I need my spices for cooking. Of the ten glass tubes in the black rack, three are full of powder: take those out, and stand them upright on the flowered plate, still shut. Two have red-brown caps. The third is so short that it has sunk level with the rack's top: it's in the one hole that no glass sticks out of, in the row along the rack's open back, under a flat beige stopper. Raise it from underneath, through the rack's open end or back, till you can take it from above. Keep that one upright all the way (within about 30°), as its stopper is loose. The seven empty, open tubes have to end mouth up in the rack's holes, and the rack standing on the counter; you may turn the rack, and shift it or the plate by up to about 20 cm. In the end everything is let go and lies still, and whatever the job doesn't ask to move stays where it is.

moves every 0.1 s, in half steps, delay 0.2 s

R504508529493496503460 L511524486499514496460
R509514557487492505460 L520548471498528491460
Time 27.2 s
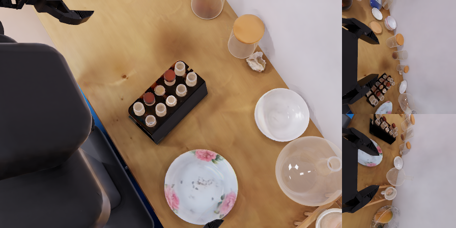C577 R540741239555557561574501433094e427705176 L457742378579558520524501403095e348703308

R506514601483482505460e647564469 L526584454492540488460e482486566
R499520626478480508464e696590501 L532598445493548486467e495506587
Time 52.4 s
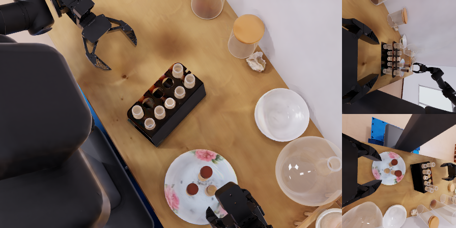C577 R533770255473588538582500557071e516672165 L474786349569528433430500428094e375727347

R504488499500500500509
hold
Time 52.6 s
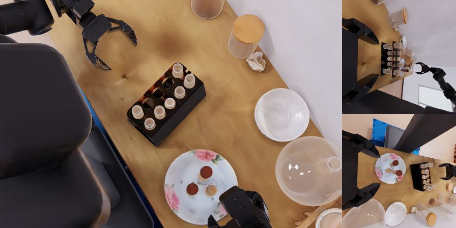C577 R534765253474588539582500557089e515669164 L474786349569528433430500428094e375727347

hold
hold
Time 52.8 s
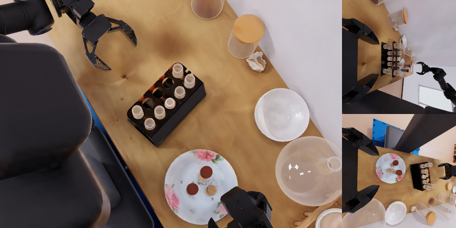C577 R534765253474588538582500557095e515668163 L474786349569528433430500428094e375727347

hold
hold
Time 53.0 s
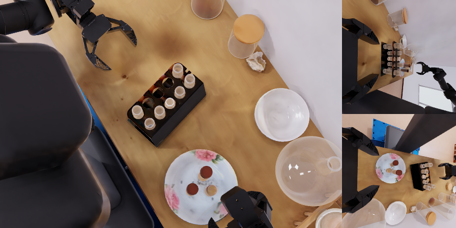C577 R534765253474589538582500557095e515668163 L474786349569528433430500428094e375727347

hold
hold
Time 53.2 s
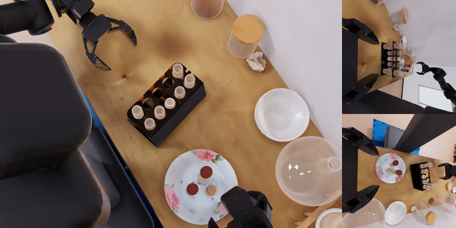C577 R534765253474588538582500557095e515668163 L474786349569528433430500428094e375727347

hold
hold
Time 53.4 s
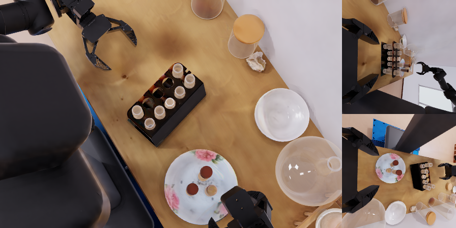C577 R534765253474589538582500557095e515668163 L474786349569528433430500428094e375727347

hold
hold
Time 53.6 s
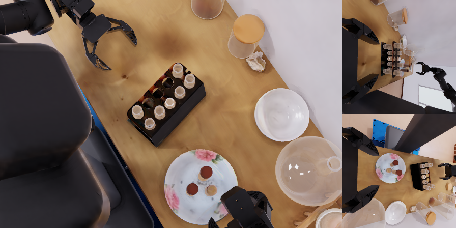C577 R534765253474589538582500557095e515668163 L474786349569528433430500428094e375727347

hold
hold
